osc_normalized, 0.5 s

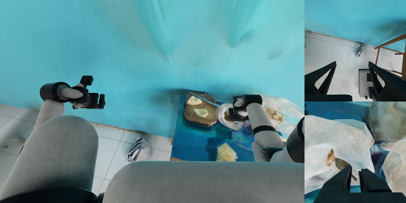R 517 -440 28, 29 -25 -93, -23 -96 19, 17. L 480 345 198, 58 1 -82, 1 -100 0, 89. Base. Camera 63 61 644, 70 0 -72, 1 -100 0

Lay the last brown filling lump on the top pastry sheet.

[-0.016, -0.012, 0.005, 0.003, 0.001, 0.003, 0.60, 0.000, 0.000, 0.000, 0.000, 0.000, 0.000, -0.98, 0.000, 0.000, 0.000]
